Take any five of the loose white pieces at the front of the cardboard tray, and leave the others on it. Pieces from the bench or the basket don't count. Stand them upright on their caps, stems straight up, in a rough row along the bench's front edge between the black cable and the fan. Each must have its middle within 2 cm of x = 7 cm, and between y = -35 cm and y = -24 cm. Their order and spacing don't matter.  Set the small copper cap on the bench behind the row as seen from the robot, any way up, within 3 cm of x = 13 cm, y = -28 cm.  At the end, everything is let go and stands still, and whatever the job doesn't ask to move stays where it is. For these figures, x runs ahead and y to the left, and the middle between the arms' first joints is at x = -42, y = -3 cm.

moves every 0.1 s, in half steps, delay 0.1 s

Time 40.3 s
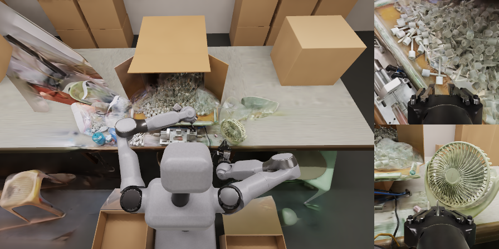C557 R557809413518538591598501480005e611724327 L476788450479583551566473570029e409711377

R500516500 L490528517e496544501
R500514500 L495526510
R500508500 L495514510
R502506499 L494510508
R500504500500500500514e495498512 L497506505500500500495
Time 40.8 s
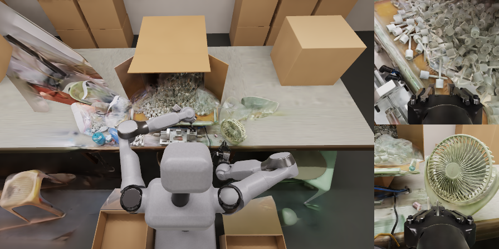C557 R558813413518538591598501480005e610725329 L474795453478583551565473571029e410718378

R500504500500500500514e495498512 L499502502500500500495
R501500502499500498510 L499500502500500500492
L500500500500502500492
L500500500500500500492
L500500500500500500492
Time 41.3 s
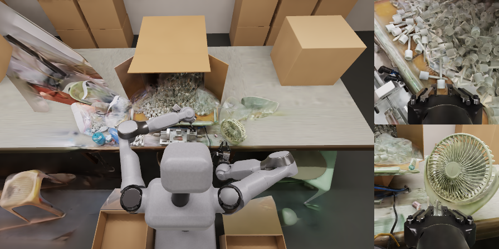C557 R558813413519538591598500480017e609725330 L474795454478583551565474571019e410719378

L500500500500500500492
L500500500500500500495
L500500500500500500495
R496488485 L501488498505510503506
R493478469 L502474493511518503500
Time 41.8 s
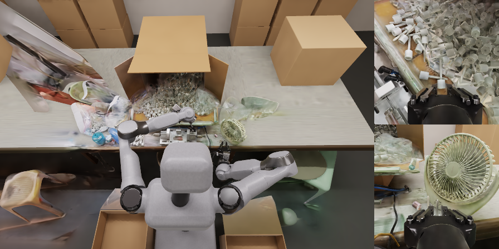C557 R558813412519538591598500480017e610724330 L474795454478583552566473570018e408718378

R481456464 L504472493516528504500
R472438467 L506478492521536507500
R451412489495492510500 L503482489521538507500
R440400509488486518500 L502484487519538507500
R434386531487484520500 L504482491521538507500
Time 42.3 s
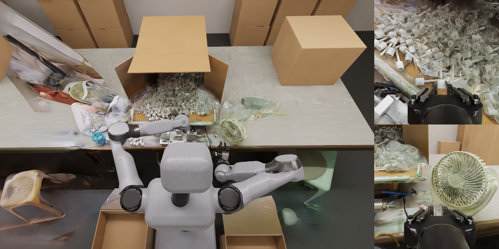C557 R551800406515544589599502483017e613719322 L475789453492572569583467544018e397716374

R431388536485482521500 L505484490521538507500
R428394552488482522509e508476469 L505484488519538507500
R425404559488482522509 L505484490521536507500
R423422572487482520507 L506484492521536507500
R421434581487482518500 L510490491519536509500
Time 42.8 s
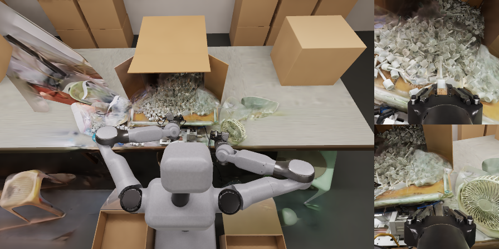C557 R532777416490559580598520497024e615710314 L478783452515557581594467506018e384714367

R422448585485484519500 L509488495521536509500
R423452589485484519500 L513490494521538507500
R423456589485484519500 L510494497519536507500
R423456589483484520500 L513496501519534507500
R429466587485486519500 L514496504521534507500
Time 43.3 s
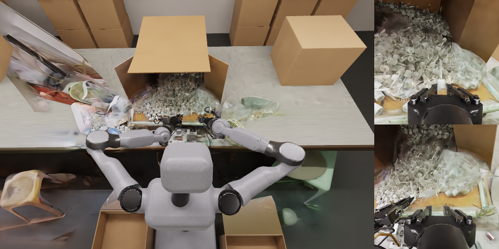C557 R509766435466568565592538510025e606702332 L482780451540542581591476467018e374713360

R435476585486488516500 L509498508521534507500
R455504567490494509500 L511500509519532507500
R468520555497500505500 L513498511519530507500
R484522525e484520523 L507498509512518505500
R498508509e498516507 L495500510
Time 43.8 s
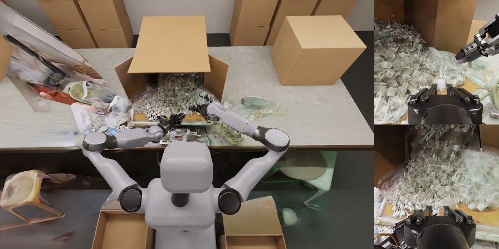C557 R495765451454569556587547513025e595700347 L488778451562532572578488439018e371713357

R503496503 L497498505
hold
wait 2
R488512518
R474524534
R471528531
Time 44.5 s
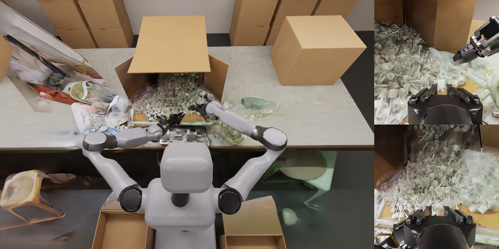C557 R493767454454569556587548513025e593702350 L487778453562531572577489437018e371713357

R481526526
R488522518
R491516511
R495508505500500500495
R496502501500500500495e501512502
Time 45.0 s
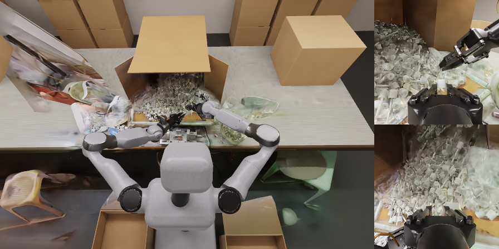C557 R489772459454569556587548513025e588704355 L487778453562531572577489437018e371713357

R498502501500500500492e502510501
R498500501501500502492
R500500500500500500492
R500500500500500500493
R500500500500498500494
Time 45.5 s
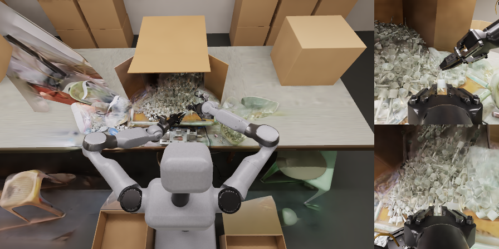C557 R489772459454569556587548513014e588705356 L487778453562531572577489437018e371713357

R500500500500498500495
R500500500500500500495
R500500500500500500495
hold
hold
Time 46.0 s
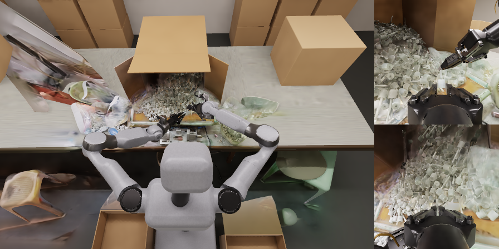C557 R489772459454569556587548513005e588705356 L487778453563531572577489437018e371713357

hold
R500500500500500500506
L500500500500498500514
L500500500500498500512
L501500498500500500508
L503500497
L503500497
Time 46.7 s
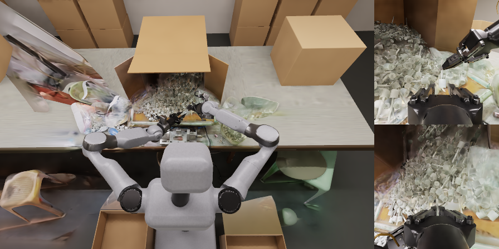C557 R489772459454569556587548513005e588705356 L487778453562531572578490438029e371713357

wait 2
R501496502 L490496486
R504492505 L478490473
R521480507 L474490474
R535472505 L479492479
R562482484510510493500 L474496482494504508500
R578498461518514484500 L465500485488506516500
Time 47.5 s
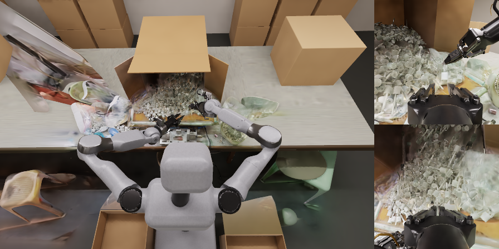C557 R495769460456569557588546512005e591705352 L483777447562532571577490437029e366711352

R579518434521514477500 L459494495487506518500
R578520432524516476500 L462498496485508521500
R572522425526516476500 L457500504486508523500
R572524423524518476500 L454500507487508520500
R564530417524518476500 L453500509487506520500
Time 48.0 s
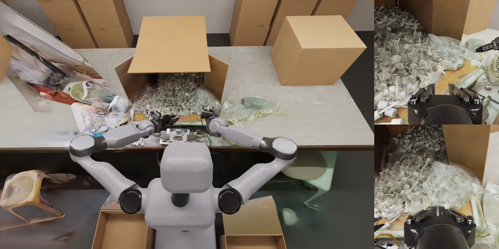C557 R519772447482560578597524504005e604706338 L474778444560553560573494432029e364703347

R561534414524516476500 L453504509485506521500
R552546406522516475500 L457502510487508520500
R550546407523518477500 L457504510488508522500
R539572410513510486500 L457508510486506523500
R538592416504506493500 L460508512486508523500
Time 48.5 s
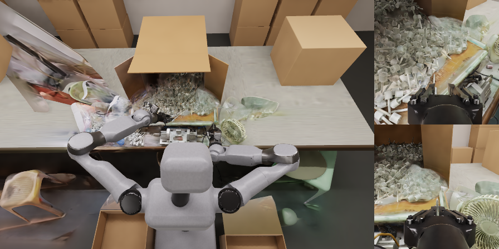C557 R535780426508540592599503490005e608712333 L464780444552571546568498427029e366695348

R537606448 L465516514486508523500
R521614473e495552510 L470522517488506522500e559446531
R517596493e490546515 L490528517488506518500e569446536
R513580496 L497530520492504515500
R506540500 L498520513496500509500
